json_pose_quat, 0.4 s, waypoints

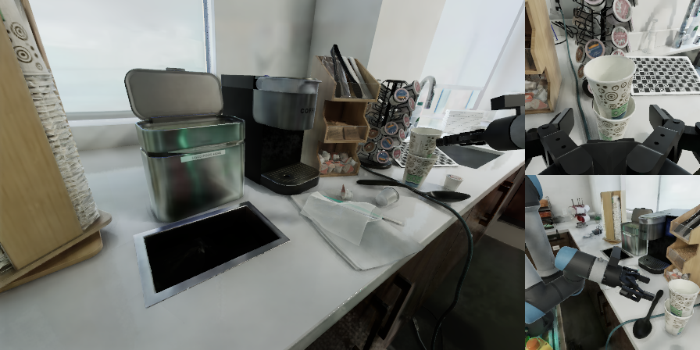R 426 -296 187, 77 -49 -40, -50 -86 10, 85. Camera 264 484 324, 73 -53 -42, -57 -82 5
{"arm": {"position": [0.426, -0.296, 0.187], "rotation": [0.181, 0.815, -0.193, 0.515], "gripper": 0.085}}

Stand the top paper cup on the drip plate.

{"arm": {"position": [0.511, -0.352, 0.136], "rotation": [0.189, 0.820, -0.187, 0.507]}}
